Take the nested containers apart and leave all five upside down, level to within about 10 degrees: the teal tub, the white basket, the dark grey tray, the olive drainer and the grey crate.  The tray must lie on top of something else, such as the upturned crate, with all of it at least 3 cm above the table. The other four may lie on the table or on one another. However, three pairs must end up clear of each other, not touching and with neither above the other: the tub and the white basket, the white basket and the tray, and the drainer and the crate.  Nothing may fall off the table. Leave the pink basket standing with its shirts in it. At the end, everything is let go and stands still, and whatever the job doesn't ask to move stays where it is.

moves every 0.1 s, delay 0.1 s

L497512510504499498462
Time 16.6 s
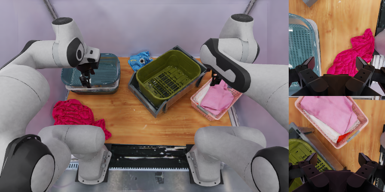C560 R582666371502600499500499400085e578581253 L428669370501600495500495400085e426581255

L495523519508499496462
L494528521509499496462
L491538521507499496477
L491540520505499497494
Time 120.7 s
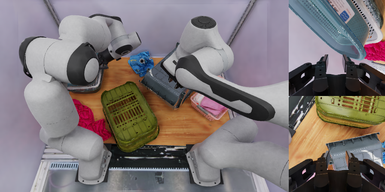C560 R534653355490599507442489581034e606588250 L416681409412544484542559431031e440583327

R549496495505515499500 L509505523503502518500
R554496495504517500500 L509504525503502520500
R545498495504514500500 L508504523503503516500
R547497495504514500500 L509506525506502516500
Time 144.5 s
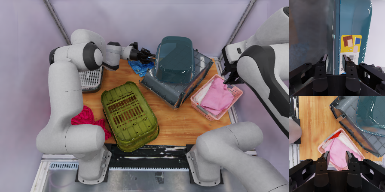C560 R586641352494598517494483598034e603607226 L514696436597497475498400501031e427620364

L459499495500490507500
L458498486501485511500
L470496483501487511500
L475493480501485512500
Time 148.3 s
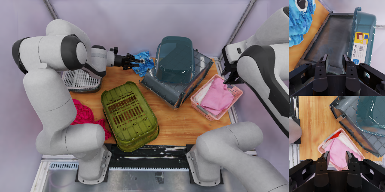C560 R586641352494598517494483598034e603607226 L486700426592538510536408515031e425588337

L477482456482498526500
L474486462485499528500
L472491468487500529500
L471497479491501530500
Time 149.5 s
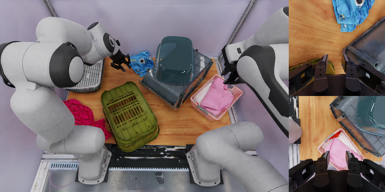C560 R586641352494598517494483598034e603607226 L467700416537593496591465524031e431578319

L472506513500503530500
L472507515500503529500
L472510516499503529500
L471511517496501530500
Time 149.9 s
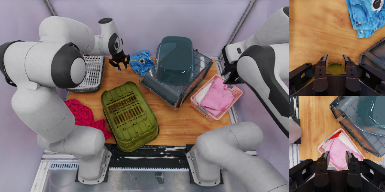C560 R586641352494598517494483598034e603607226 L460700418506600497598495519031e432579320

L470511518495499531500
L470511520493497531500
L470511523492496531500
L470510524491494531500
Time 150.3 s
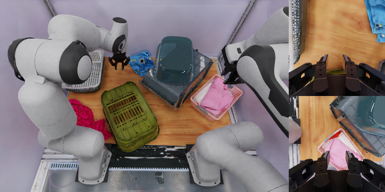C560 R586641352494598517494483598034e603607226 L454703420482598491597519517031e435582326

L469510526491493531500
L469509527492492531500
L469508527492492532500
L468507528492492533500
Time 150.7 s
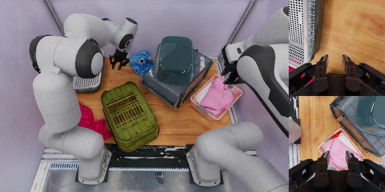C560 R586641352494598517494483598034e603607226 L447706423456587478586548517031e441591338

L469506528493493533500
L469505529493493533500
L470504529493493534500
L470503529494493534500
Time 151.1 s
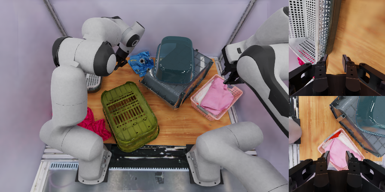C560 R586641352494598517494483598034e603607226 L440709426437570466570570514031e448604350

L471502529495494534500
L478500525498496527500
L480498524499498526500
L482494522499500526500
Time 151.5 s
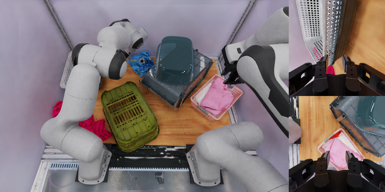C560 R586641352494598517494483598034e603607226 L435712429426553458554583510031e454619358

L483489520500501525500
L485489520500505526500
L486490519500508527500
L488489517500509524500
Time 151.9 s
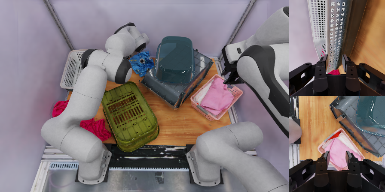C560 R586641352494598517494483598034e603607226 L431713432416535458536593506031e459631361

L490489516501512525500
L491487516501516526500
L491485516501518527500
L492485513501520528500
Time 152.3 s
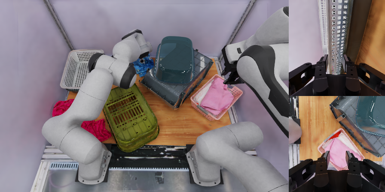C560 R586641352494598517494483598034e603607226 L429715434408521467522598501031e463637361

L493485511502515522500
L493486510503511516500
L493486510505507511500
L492484512506505508500
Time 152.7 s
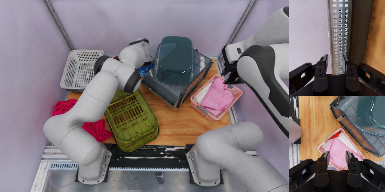C560 R586641352494598517494483598034e603607226 L429715434402505478506600495031e468640359

L492484512506504507500
L493485511506504506500
L496488508505503505500
L499493504503502503500
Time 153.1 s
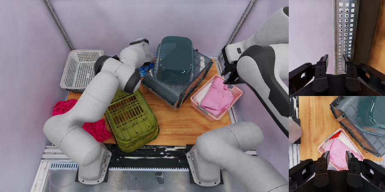C560 R586641352494598517494483598034e603607226 L427712437402501481502600499031e468640359

L501496501
L502498499
hold
hold
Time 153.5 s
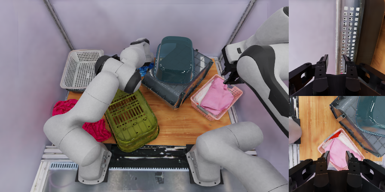C560 R586641352494598517494483598034e603607226 L428711438402500482500600500031e468640358

hold
L498499500
hold
hold
hold
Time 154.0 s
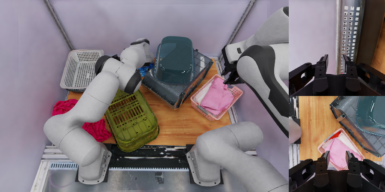C560 R586641352494598517494483598034e603607226 L428711438402500482499600500031e468640358

hold
L496502499499498499500
L491503499
L491503499
L489504499499497499500
L489504499
L490504499
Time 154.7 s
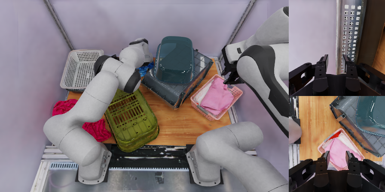C560 R586641352494598517494483598034e603607226 L425711437402499481499600500031e467640359

L490504499
L490504499
L489503499
L491503499
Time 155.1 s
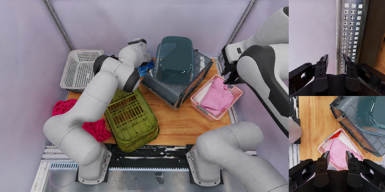C560 R586641352494598517494483598034e603607226 L423711437402499480499600499031e467640359

L494502500
L497501500
hold
hold
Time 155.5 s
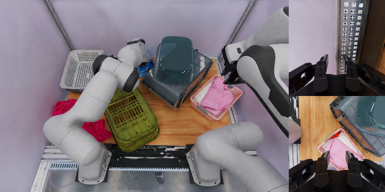C560 R586641352494598517494483598034e603607226 L421712437402499480499600499031e466639360

hold
hold
hold
hold
hold
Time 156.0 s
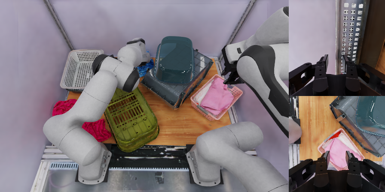C560 R586641352494598517494483598034e603607226 L421712437402500480500600499031e466639359

hold
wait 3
L501501499500499500469
L501501499500499500469
L500501499500499500470
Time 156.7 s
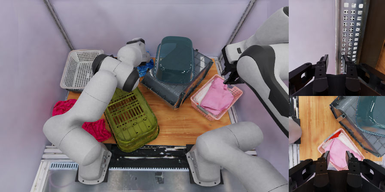C560 R586641352494598517494483598034e603607226 L421712437402500480500600499023e466639360

L500501499500499500485
L500500499500499500494
L500499500500499501494
L500499500500500501494
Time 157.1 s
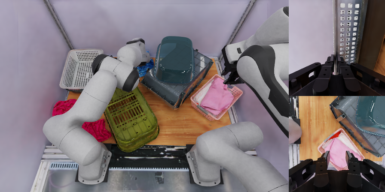C560 R586641352494598517494483598034e603607226 L421712437402500480501600499005e466638360

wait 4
L501491500
L502483500
L503475500
L503467500
L505459500
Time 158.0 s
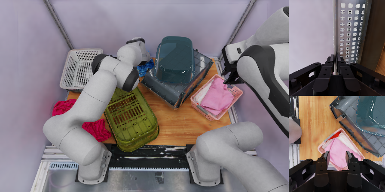C560 R586641352494598517494483598034e603607226 L421710437402500479500600500005e466637359

L506454499
L508447498497503501495
L510443498496503502495
L508455497496504502495
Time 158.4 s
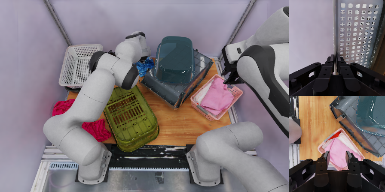C560 R586641352494598517494483598034e603607226 L423698437403502477502600502005e465631357

L505468498496504503495
L501482499496504503495
L498490500495503504495
L497493501495503504495
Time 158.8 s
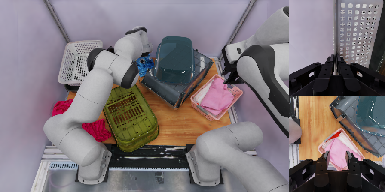C560 R586641352494598517494483598034e603607226 L425692437403504478503600503005e466625355

L498492502496503504495
L499492502497503503495
L501494502498502502495
L502496501
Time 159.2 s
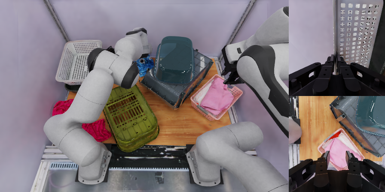C560 R586641352494598517494483598034e603607226 L424691437402500479500600499005e466625355

L501498501
hold
hold
hold
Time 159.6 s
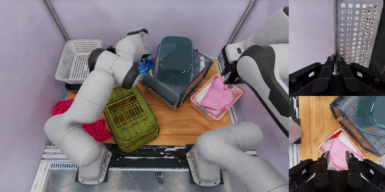C560 R586641352494598517494483598034e603607226 L424690437402499480499600499005e467624354

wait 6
L498479492496501492495
L497457485491502485495
L497436478488504479495
L497422472487504475495
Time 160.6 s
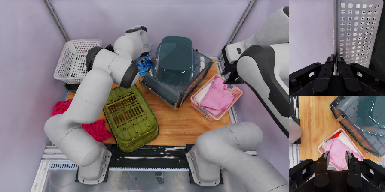C560 R586641352494598517494483598034e603607226 L424685436402503480504600493005e465619352

L497420467486505472495
L497424465486505472495
L496436466486504472495
L497447467486503471495
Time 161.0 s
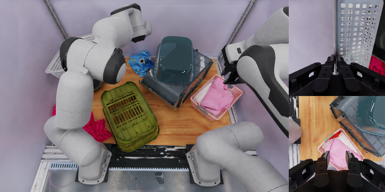C560 R586641352494598517494483598034e603607226 L422655428405525483529593476005e453594336

L498459471487501471495
L499465475487501471495
L499472478487499471495
L500477480487498471495
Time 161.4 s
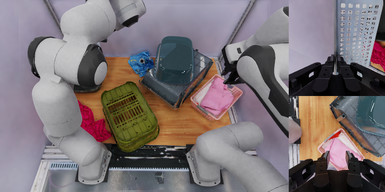C560 R586641352494598517494483598034e603607226 L420640420414547479551578463005e443583324

L501481482488497471495
L502482484488496472495
L503483486488496472495
L504483487487496472495
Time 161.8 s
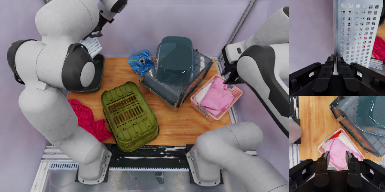C560 R586641352494598517494483598034e603607226 L417634414429565471570557456005e437579319

L504482488487496471495
L503481489488495471495
L504481490488495471495
L504481490488495471495
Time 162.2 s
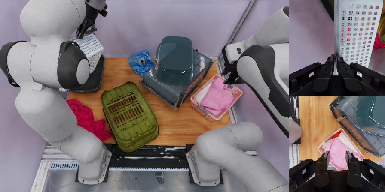C560 R586641352494598517494483598034e603607226 L415630409446575462581534453005e434579319

L506482492488496471495
L508485494488496472495
L511489498487496472495
L513493501486496472495
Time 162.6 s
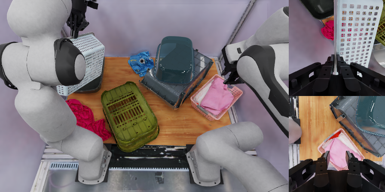C560 R586641352494598517494483598034e603607226 L414624402469582451588505453005e431579320

L515498505486496473495
L515501507486496473495
L516504508486497473495
L517506508485497473495
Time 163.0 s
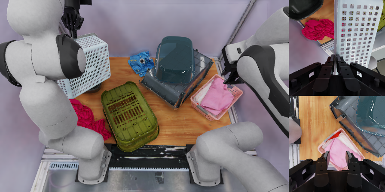C560 R586641352494598517494483598034e603607226 L416622398493580440587476458005e429581326

L518508508485497473495
L519509507486497473495
L522515506486498473495
L524519503486499473495
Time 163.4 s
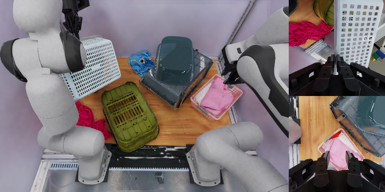C560 R586641352494598517494483598034e603607226 L420625396517568428577446467005e426586334

L528527500486501474495
L531534497486502475495
L528531496489502479495
L530532494490503481495
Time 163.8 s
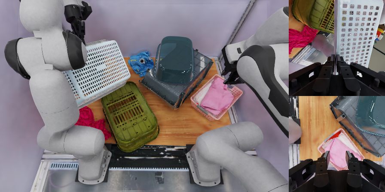C560 R586641352494598517494483598034e603607226 L425632395528555422565429472005e425589338

L530533494491502482495
L532537494492502482495
L527531498494501485495
L528533498494501486495
